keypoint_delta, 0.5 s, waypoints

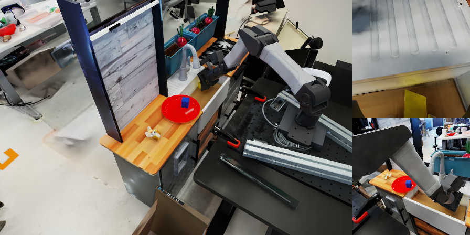R 166 848 1011, -51 75 43, 66 3 75, 47. Camera 880, 0 74 68, 100 0 0

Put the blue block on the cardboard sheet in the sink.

R549393497495495507503492513
